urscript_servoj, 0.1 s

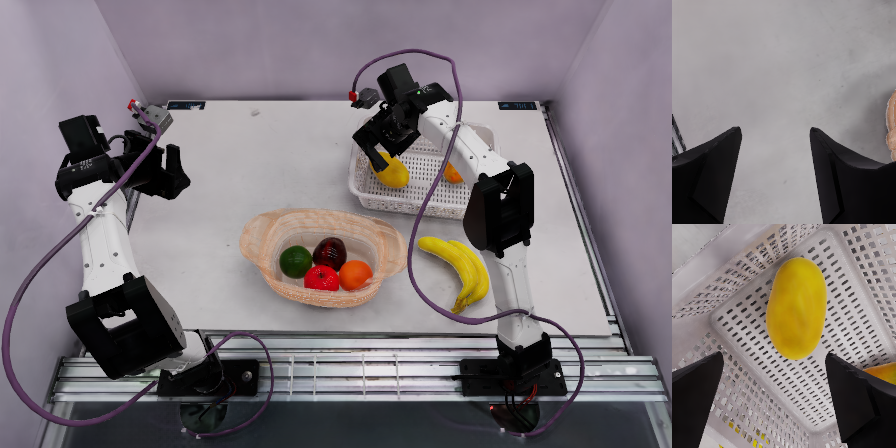R joints 25 131 128 -58 -6 -20, 477 -74 131, 38 29 -88, 72 -69 9, 83. L joints 26 77 74 -45 38 35, 340 369 240, 74 -34 -59, -41 -91 0, 59. Camera -204 30 933, 52 2 -85, 0 -100 -2
servoj([0.4388, 2.2909, 2.2346, -1.0182, -0.1071, -0.3525]) # right
rq_move(4) # right
servoj([0.4489, 1.3487, 1.2949, -0.7904, 0.6717, 0.6031]) # left
rq_move(77) # left

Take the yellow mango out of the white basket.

servoj([0.4262, 2.3291, 2.2906, -1.0081, -0.0773, -0.3434]) # right
rq_move(0) # right
rq_move(76) # left
